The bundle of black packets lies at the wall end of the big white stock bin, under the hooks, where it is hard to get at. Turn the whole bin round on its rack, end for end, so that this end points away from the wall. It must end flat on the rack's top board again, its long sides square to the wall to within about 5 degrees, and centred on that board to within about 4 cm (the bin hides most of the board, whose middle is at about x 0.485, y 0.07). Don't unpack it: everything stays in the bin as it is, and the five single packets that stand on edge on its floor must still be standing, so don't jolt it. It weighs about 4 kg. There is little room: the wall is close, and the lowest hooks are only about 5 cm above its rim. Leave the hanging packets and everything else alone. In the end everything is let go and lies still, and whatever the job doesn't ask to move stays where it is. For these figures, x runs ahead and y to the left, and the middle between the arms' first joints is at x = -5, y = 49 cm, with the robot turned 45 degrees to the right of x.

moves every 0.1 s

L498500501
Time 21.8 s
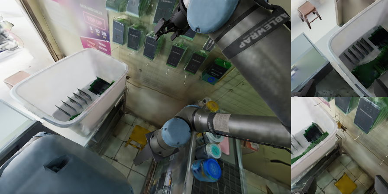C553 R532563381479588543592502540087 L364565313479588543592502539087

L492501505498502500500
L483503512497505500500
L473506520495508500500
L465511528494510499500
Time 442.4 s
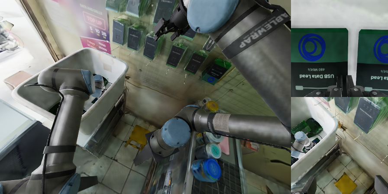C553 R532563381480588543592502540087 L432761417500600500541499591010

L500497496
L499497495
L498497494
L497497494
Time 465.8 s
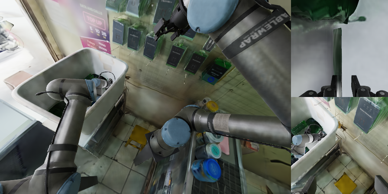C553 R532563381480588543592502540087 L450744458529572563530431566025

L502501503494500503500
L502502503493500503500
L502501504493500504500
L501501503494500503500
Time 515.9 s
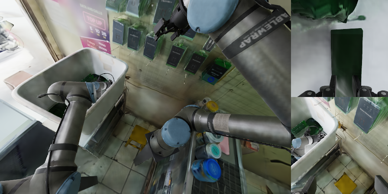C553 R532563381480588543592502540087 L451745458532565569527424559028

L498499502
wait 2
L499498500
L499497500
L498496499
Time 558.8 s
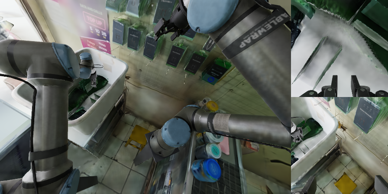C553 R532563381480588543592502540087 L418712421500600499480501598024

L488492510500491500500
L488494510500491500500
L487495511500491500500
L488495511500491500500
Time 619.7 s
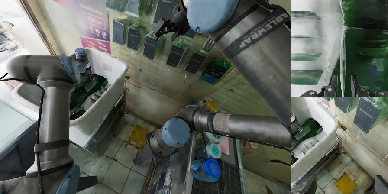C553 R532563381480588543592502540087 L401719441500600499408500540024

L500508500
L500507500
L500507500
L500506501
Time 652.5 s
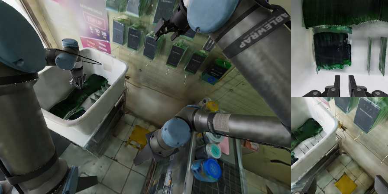C553 R532563381480588543592502540087 L410675381493599485540517590016

L500518493
L500515493498500501500
L501515493
L501516493498500500500
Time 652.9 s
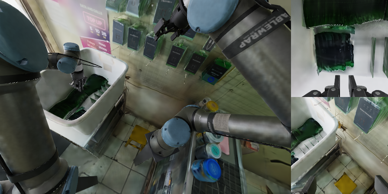C553 R532563381480588543592502540087 L410679379492598483539518590016

L501518493498500500500
L501518493
L500518493498500501500
L501518492
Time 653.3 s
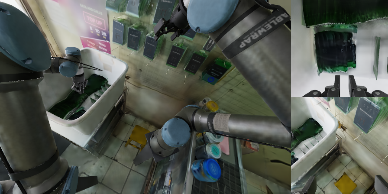C553 R532563381480588543592502540087 L409685377492598482539520590016

L500518492497500501500
L501515493
L501515494
L501515494
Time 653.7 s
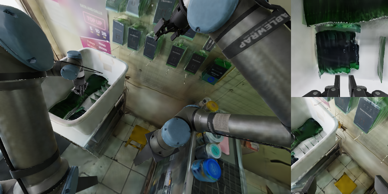C553 R532563381480588543592502540087 L409690375491598480539522589016

L501518492498501500500
L500518492
L500518492497500501500
L500517492
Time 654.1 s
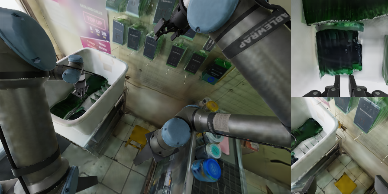C553 R532563381480588543592502540087 L409696373490597478539524589016

L500517492
L501514494
L501515493498500500500
L500516493
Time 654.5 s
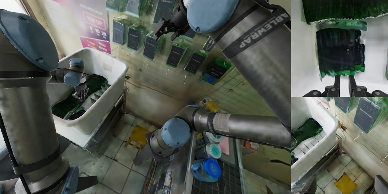C553 R532563381480588543592502540087 L409700371490597477539525589016

L500518492497500501500
L499517493
L500517491
L501517492499500500500
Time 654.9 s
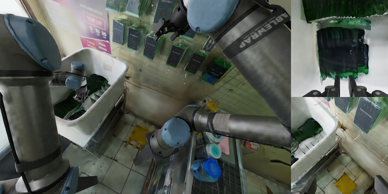C553 R532563381480588543592502540087 L409706368489596475539527588016

L500518491498500501500
L500515493
L500515493498500501500
L501515493
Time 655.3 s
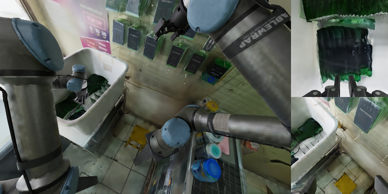C553 R532563381480588543592502540087 L408711366488596474538529588016

L500517492498500500500
L500517492498500500500
L500518491
L500518492498500501500
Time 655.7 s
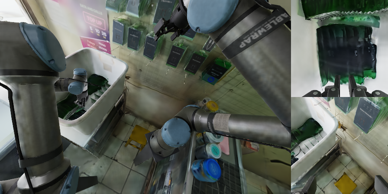C553 R532563381480588543592502540087 L408716364488595472538531587016

L500517491
L500514493
L500514493498500500500
L500516492
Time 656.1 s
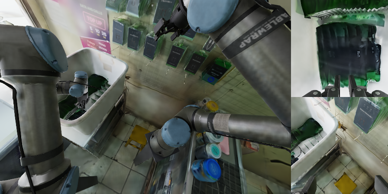C553 R532563381480588543592502540087 L408721362487595470538532587016

L499517492497500501500
L499515493
L500514493
L501513494
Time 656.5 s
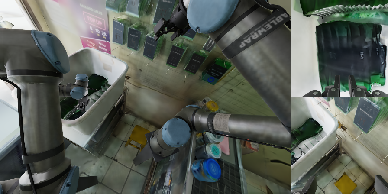C553 R532563381480588543592502540087 L407726360486594469538534586016

L501513494498500500500
L500512494
L500510495
L500507496
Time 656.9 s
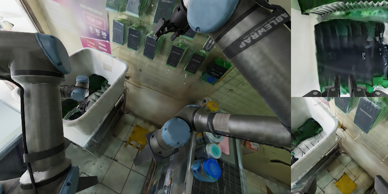C553 R532563381480588543592502540087 L407729359486594468538535586016

L500507496
L500507495
L500508495499500500500
L500507495
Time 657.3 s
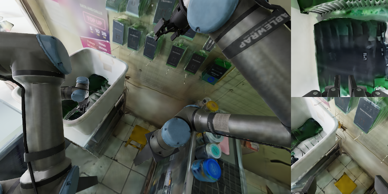C553 R532563381480588543592502540087 L407731357486594467538535586016

L500507496
L500506497499500501500
L500506496
L501506497
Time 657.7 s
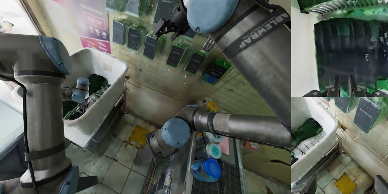C553 R532563381480588543592502540087 L407732357485593467537536585016

L502505497
L501505497
L501505498
L501505497
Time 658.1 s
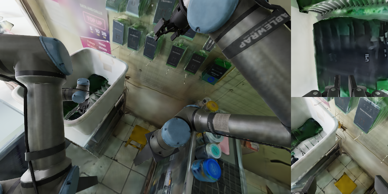C553 R532563381480588543592502540087 L407734356485593467537536585016

L501505497
L501504497499500500500
L501505497
L501504497
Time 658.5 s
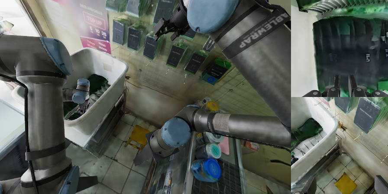C553 R532563381480588543592502540087 L407734356485593466537537585016

L501504498
L500504498
L500505497
L500505497
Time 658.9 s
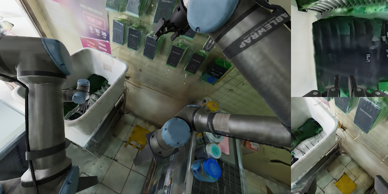C553 R532563381480588543592502540087 L407735356485593466537537585016

L501504498
L501503497
L501502498
L501502498
L501502498
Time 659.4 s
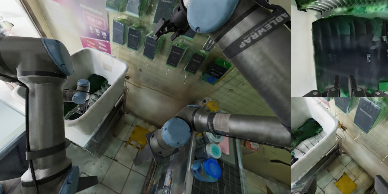C553 R532563381480588543592502540087 L407736355485593466537537585016

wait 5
L502501499
L502501499
L502502499
L502502499
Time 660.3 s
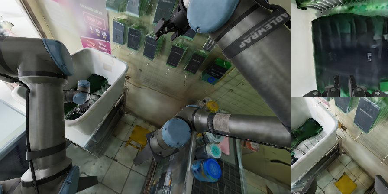C553 R532563381480588543592502540087 L407737355485593466537537585016

L502501499
L502501500
L502501500
L502502500
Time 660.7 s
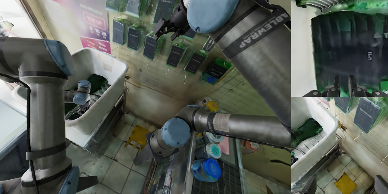C553 R532563381480588543592502540087 L408737354485593466537537585016

L502502500
L502502500
hold
hold
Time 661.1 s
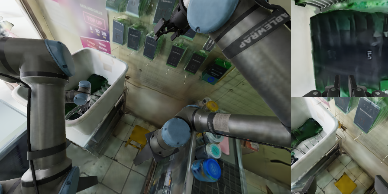C553 R532563381480588543592502540087 L409738354485593466537537585016

hold
hold
hold
L500501500
L499502501
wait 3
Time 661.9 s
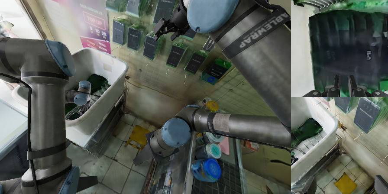C553 R532563381480588543592502540087 L408738355485593466537537585016

hold
hold
L499501500
hold
L499502500
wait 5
L499501500
L499502500
hold
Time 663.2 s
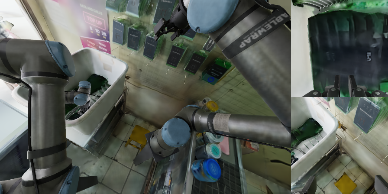C553 R532563381480588543592502540087 L408739355485593466537537585016

hold
hold
hold
L499501500
hold
L499502501
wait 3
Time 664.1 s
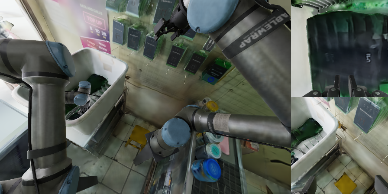C553 R532563381480588543592502540087 L408740355485593466537537585016

hold
hold
L499502499
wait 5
L500501501
L499502501
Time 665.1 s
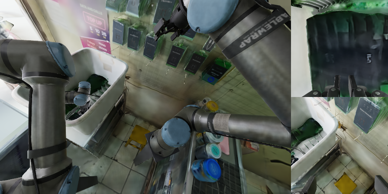C553 R532563381480588543592502540087 L407740355485593466537537585016

hold
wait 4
L500501500
L499502500
hold
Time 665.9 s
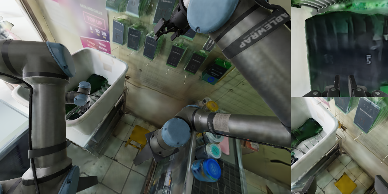C553 R532563381480588543592502540087 L407741355485593466537537585016

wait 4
L500501500
L499502501
L499502501
hold
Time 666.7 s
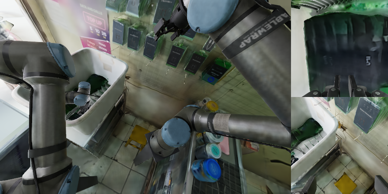C553 R532563381480588543592502540087 L407742355485593466537537585016

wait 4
L499502500
hold
hold
hold
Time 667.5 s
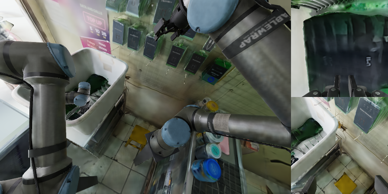C553 R532563381480588543592502540087 L406742355485593466537537585016

hold
hold
L500501500
L499501500
L499502500
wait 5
L500502500
L499502501
hold
hold
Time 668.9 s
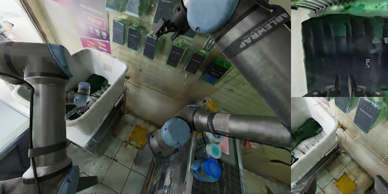C553 R532563381480588543592502540087 L406743356485593466537537585016

hold
hold
L500501499
L500502499
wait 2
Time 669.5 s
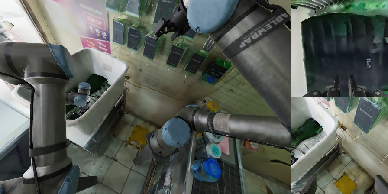C553 R532563381480588543592502540087 L406744355485593466537537585016

hold
hold
hold
L499501501
L499502501
L499502501
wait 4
L499501500
hold
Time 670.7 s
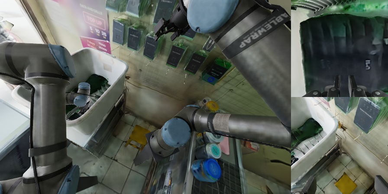C553 R532563381480588543592502540087 L406744356485593466537537585016

L499502500
hold
hold
hold
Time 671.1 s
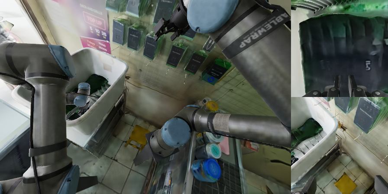C553 R532563381480588543592502540087 L405745356485593466537537585016

hold
hold
L499501500
L499502500
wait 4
L500501501
L499502501
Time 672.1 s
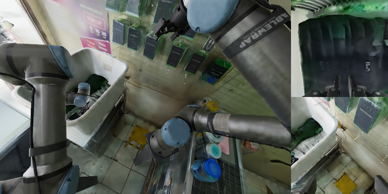C553 R532563381480588543592502540087 L405745356485593466537537585016

hold
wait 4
L500501500
L499502500
hold
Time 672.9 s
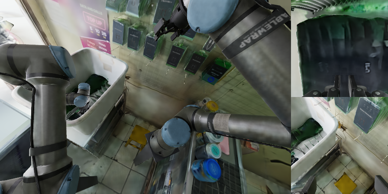C553 R532563381480588543592502540087 L405746356485593466537537585016

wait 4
L500501500
L499502500
hold
hold
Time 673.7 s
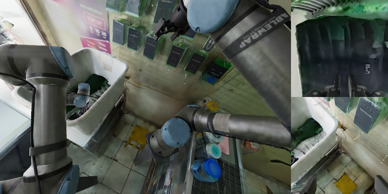C553 R532563381480588543592502540087 L404747356485593466537537585016

hold
hold
hold
L500501501
L499502501
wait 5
L500501500
L499502500
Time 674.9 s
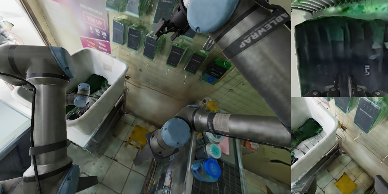C553 R532563381480588543592502540087 L404747356485593466537537585016

L499502500
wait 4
L500501500
L499502500
hold
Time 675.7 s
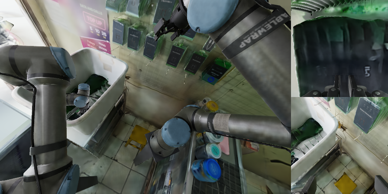C553 R532563381480588543592502540087 L404748356485593466537537585016

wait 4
L500501501
L499502501
hold
hold
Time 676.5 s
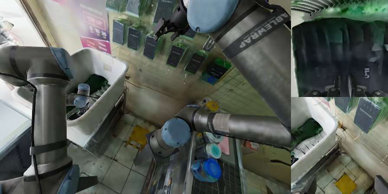C553 R532563381480588543592502540087 L403749356485593466537537585016

hold
hold
hold
L500501500
L499502500
L499502500
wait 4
L500501500
L499502500
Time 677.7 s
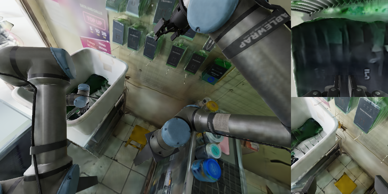C553 R532563381480588543592502540087 L403749356485593466537537585016

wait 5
L500501500
L499502500
L499502500
hold
